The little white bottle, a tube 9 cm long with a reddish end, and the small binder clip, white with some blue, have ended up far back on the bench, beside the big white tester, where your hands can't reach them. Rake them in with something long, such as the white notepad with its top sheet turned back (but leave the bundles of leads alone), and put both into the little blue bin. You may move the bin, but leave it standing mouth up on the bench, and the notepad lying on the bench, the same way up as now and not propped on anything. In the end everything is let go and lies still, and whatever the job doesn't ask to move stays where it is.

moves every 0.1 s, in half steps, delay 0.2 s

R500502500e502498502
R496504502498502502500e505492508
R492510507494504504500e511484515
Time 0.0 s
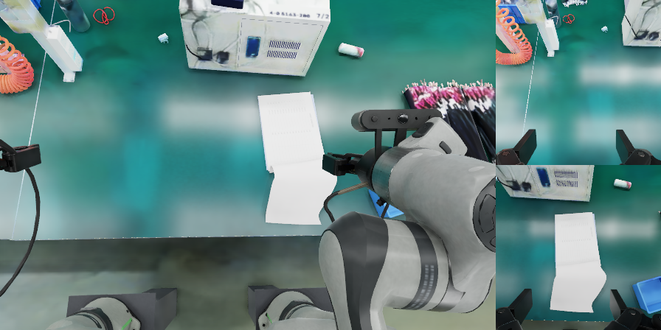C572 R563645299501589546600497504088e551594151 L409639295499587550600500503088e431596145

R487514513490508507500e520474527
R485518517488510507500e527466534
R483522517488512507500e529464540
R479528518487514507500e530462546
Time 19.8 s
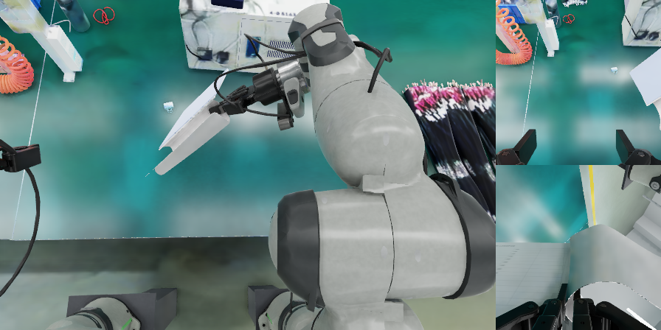C572 R494677335417548472487435425010e541580252 L409639295499587550600500503088e431596145

R553494488503486464490
R553496490503486462490
R555498490503486462490
R558500492503486464490
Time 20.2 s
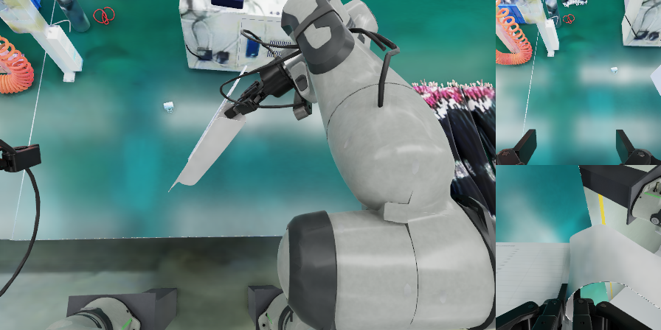C572 R505675332435568466479441422010e542577246 L409639295499587550600500503088e431596145

R562504491503486464490
R564508491503484464490
R562512491503484464490
R562514493503486464490
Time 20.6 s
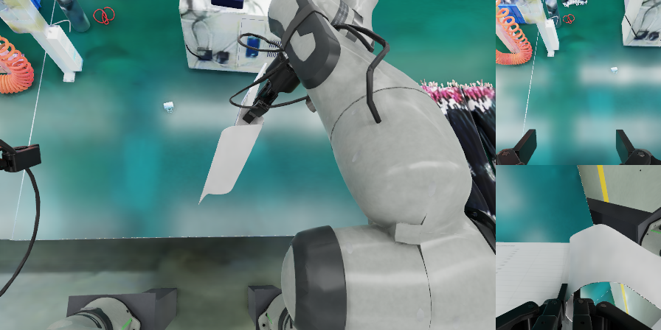C572 R517675330459583462473449419010e542576243 L409639295499587550600500503088e431596145

R566518493503486464490
R564518493503486464490
R564524495505486463490
R564526495505484463490
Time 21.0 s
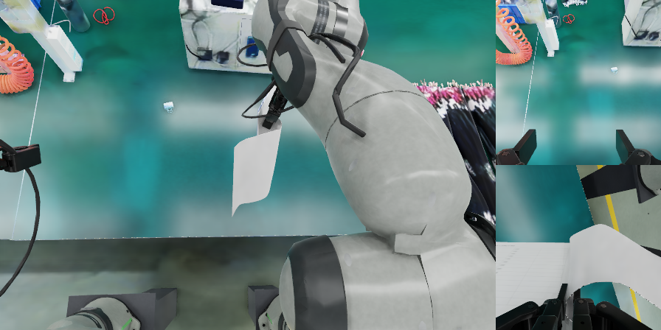C572 R530679328485590460469457415010e541575242 L409639295499587550600500503088e431596145

R564530495505484463490
R564530497503486464490
R562534501505486463490
R562536503503486466490
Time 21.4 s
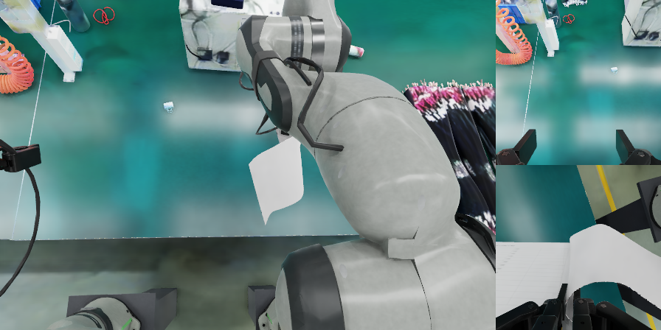C572 R543685326513592462469467411010e540575241 L409639295499587550600500503088e431596145

R559540506503484466490
R559540506503486466490
R555542508505486465490
R553544508506486467490
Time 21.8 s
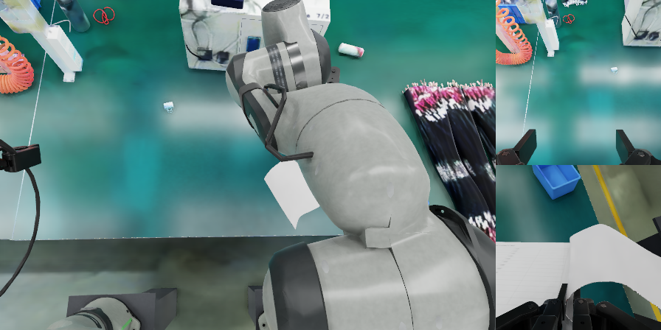C572 R555692326539586466471476407010e536576243 L409639295499587550600500503088e431596145

R551546510504486468490
R549548512504486468490
R547548514504486468490
R545548515504484470490
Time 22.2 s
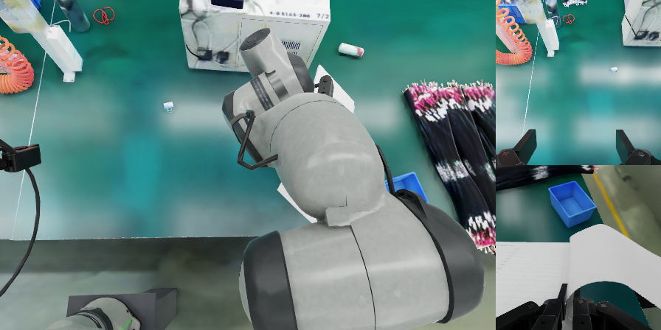C572 R565702327560575472475484404010e530580247 L409639295499587550600500503088e431596145

R543550517504486470490
R542552519504486470490
R538554521504486470490
R534552523504486470490
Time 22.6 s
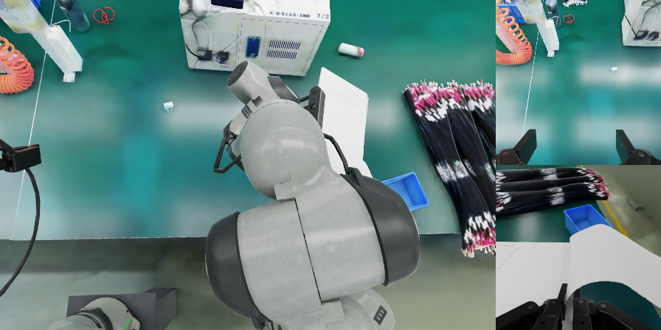C572 R575712329578560480481491402010e521588254 L409639295499587550600500503088e431596145

R517530517503492482490
R515528517501492486490
R515524517501492486490
R521534516501492482490
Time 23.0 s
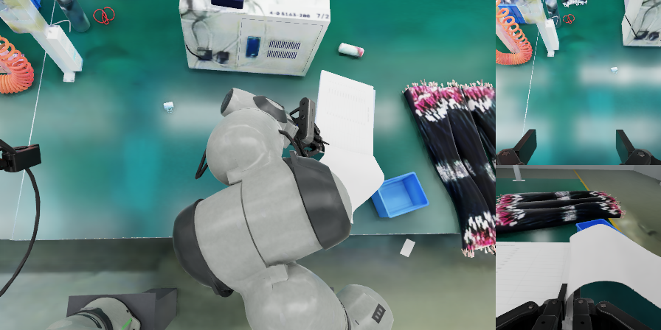C572 R579720331587548485486495401010e512599260 L409639295499587550600500503088e431596145

R509528511501494488490
R505516512501494492490
R509512509502496494490
R513518509499496492490
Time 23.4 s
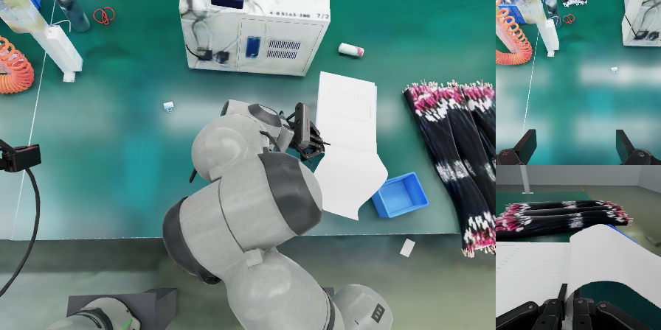C572 R582725333591539490490497401010e506607264 L409639295499587550600500503088e431596145

R507520512499496492490
R505514512502496494490
R505512508502496494490
R507514508500494494490
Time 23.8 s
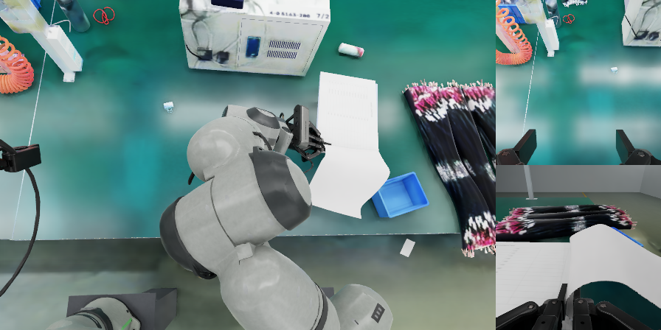C572 R584728334594534491491498400010e504611265 L409639295499587550600500503088e431596145

R505514510500496494490
R501510508
R498504506
hold
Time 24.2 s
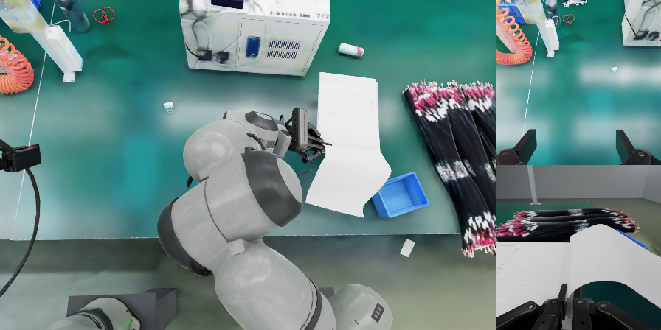C572 R585730335595531493493499400010e503614266 L409639295499587550600500503088e431596145

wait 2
R512502523498496500490
R524500546498492500490
R533500564498490500490
R535502562498490500490
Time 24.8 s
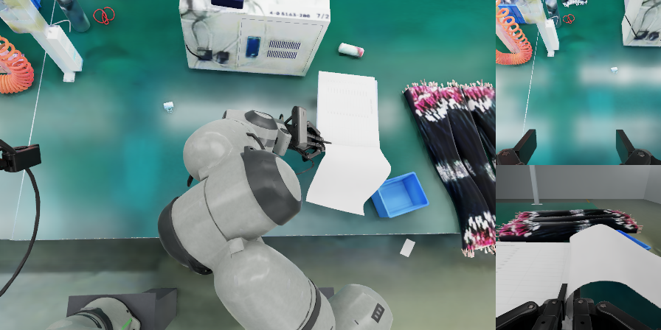C572 R587730339595531495496498400010e504616267 L409639295499587550600500503088e431596145

R529502562498490500490
R529500562498488500490
R531500564498490500490
R533500562498490500490
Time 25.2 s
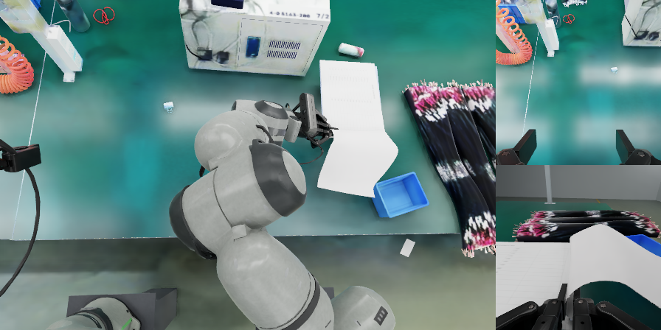C572 R593730351595531501502496400010e507620272 L409639295499587550600500503088e431596145

R531502564498490500490
R531502564498488500490
R531500562498490500490
R531500562498490500490
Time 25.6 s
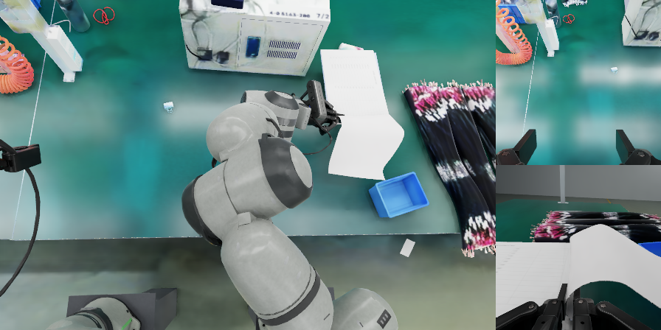C572 R600730364594532507509495401010e511625276 L409639295499587550600500503088e431596145

R531500564498490500490
R529502564498488500490
R529502564498488500490
R529502562498490500490e538524523
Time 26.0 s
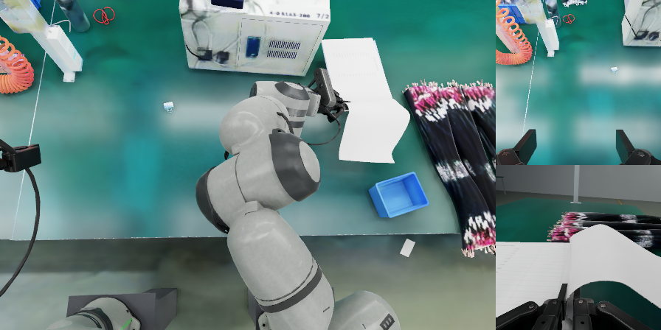C572 R606730376594533513516493401010e516629281 L409639295499587550600500503088e431596145

R531504564498490500490e540526523
R531506564498488500490
R529510564498486500490
R527510562500486500490
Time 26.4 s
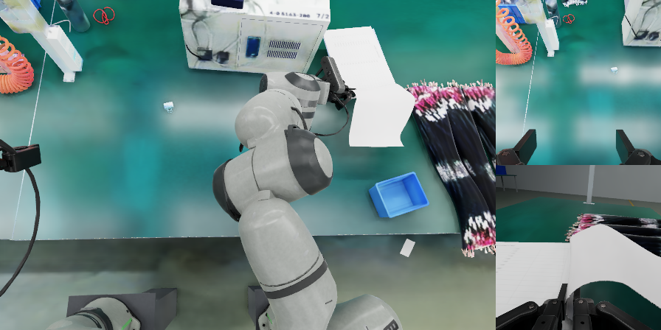C572 R612730388592534519523492403010e523635285 L409639295499587550600500503088e431596145

R525512564500486500490
R527514564498484500490
R527516564498484502490
R527514564500484502490
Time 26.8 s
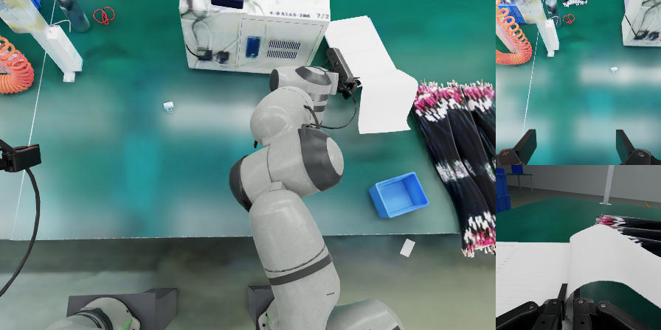C572 R618732400590534528532492406010e531641289 L409639295499587550600500503088e431596145

R527516564500486500490
R525522564498486500490
R512540553498488500490
R503548542500492502490
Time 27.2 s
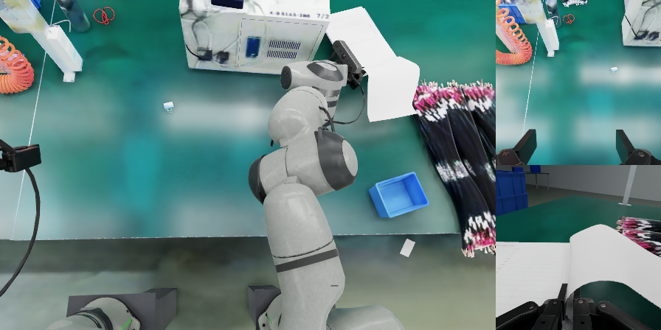C572 R624735413587535536541491409010e541651291 L409639295499587550600500503088e431596145

R492554525
R487548517
R483524489498504498490
R477512462498506500490
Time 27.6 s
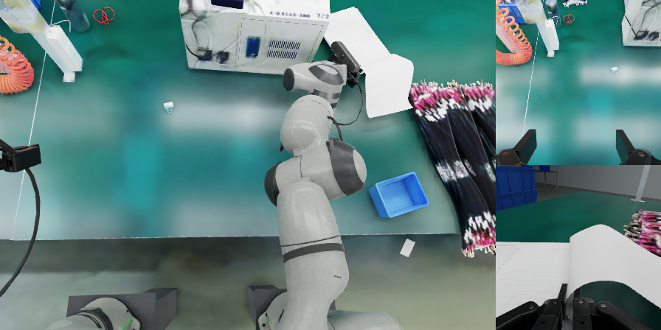C572 R624744418585535539544492411010e547660291 L409639295499587550600500503088e431596145

R469508436496512500490
R464504429498512498490
R467504432498512498490e448448496
R471504434498512498490e458454495
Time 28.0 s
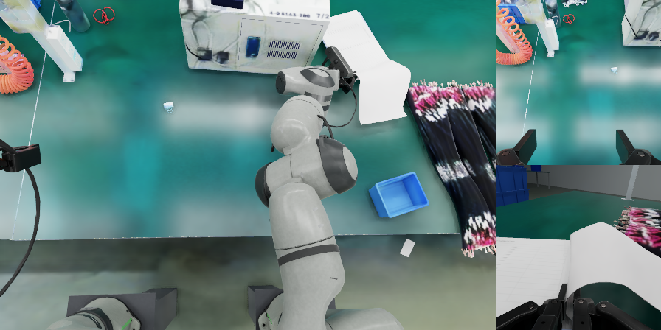C572 R619745409588534532537491408010e541656291 L409639295499587550600500503088e431596145

R471502436498514500490
R469504436500514498490
R463504435500516498490
R461504437500516498490
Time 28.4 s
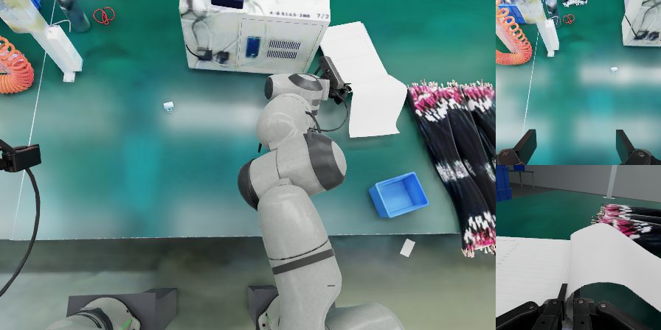C572 R613745396591534523528490405010e532648289 L409639295499587550600500503088e431596145

R463504439498516500490
R465504438500514498490
R463506439500514498490
R461506439500516498490
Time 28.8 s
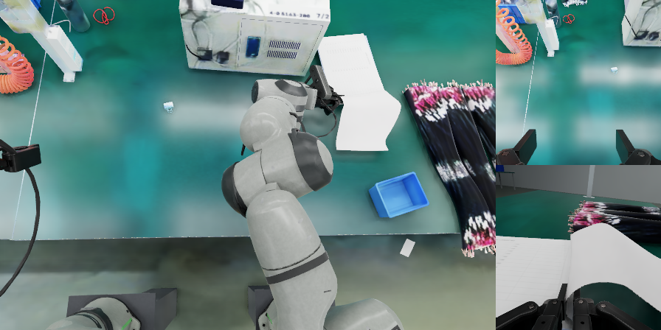C572 R605745384594532513517491402010e524644287 L409639295499587550600500503088e431596145

R459506441500516500490
R462506443500516500490
R461508441500514500490
R459506441500514498490
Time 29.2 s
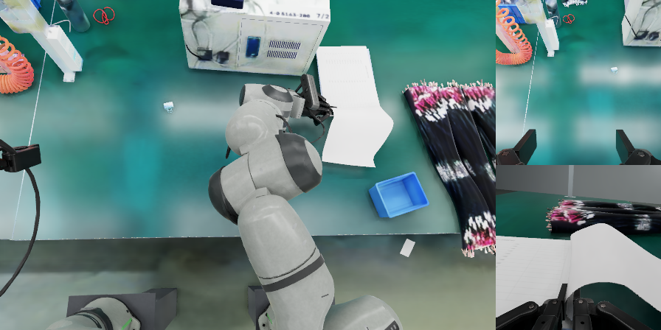C572 R597746373595531503506491401010e518641284 L409639295499587550600500503088e431596145

R459506441500514500490
R461508441500516500490
R463506443498514500490
R465506440498512500490
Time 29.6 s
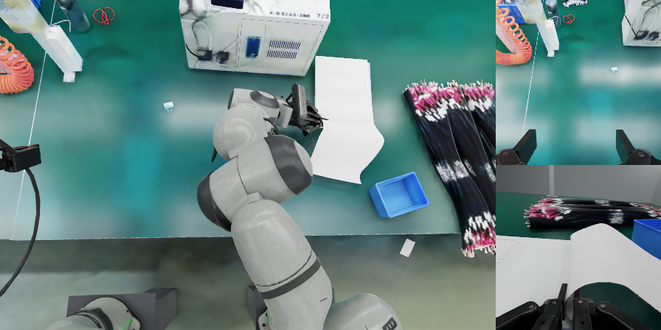C572 R588747361595531493495492400010e514639282 L409639295499587550600500503088e431596145

R463506439498512500490
R465504436498512500490
R471492440502508500490
R477480440504506500490
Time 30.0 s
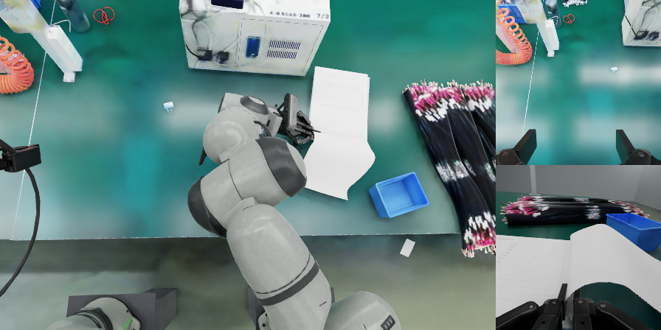C572 R581747349594530484486491401010e510635279 L409639295499587550600500503088e431596145

R487482461
R492484471502502502490
R498488470502504502490
R497482460502504504490
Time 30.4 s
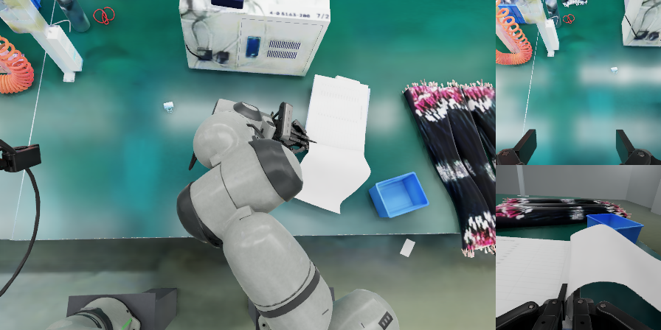C572 R577744341593530482483493402010e507628276 L409639295499587550600500503088e431596145

R492484473
R494492478500502502490e489486487
R501498482500504500490
R499498484
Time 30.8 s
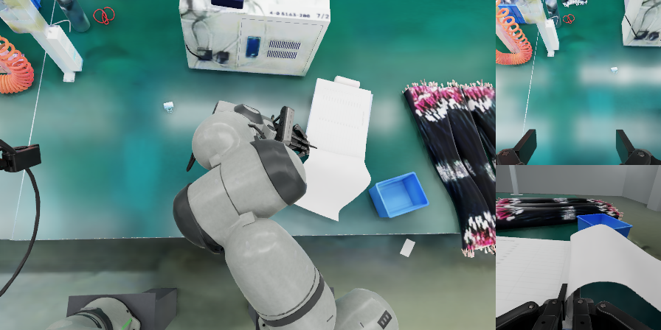C572 R576741334592532479480493402010e507623274 L409639295499587550600500503088e431596145

R497496486500502502490
R497494484
R497494486500502502490
R499496484
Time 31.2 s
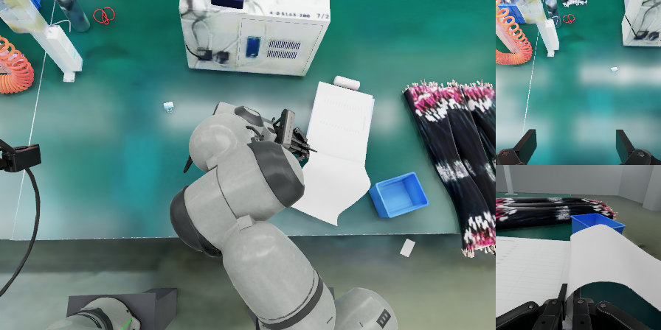C572 R576740331591533477478493403010e506622272 L409639295499587550600500503088e431596145

R499500490
R500500496
hold
hold
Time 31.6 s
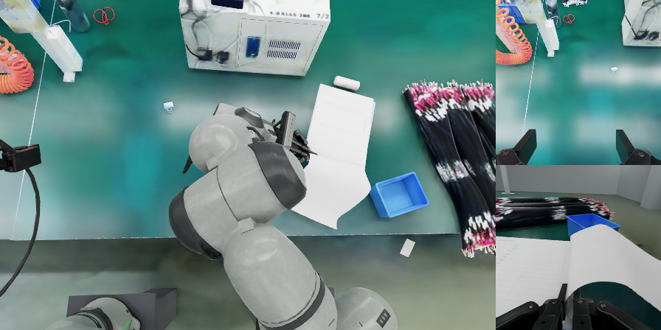C572 R576740329591533476478493403010e506621272 L409639295499587550600500503088e431596145

hold
R498518500
R496536496498500498490
R494552494
R494554496498502496490
R494546498
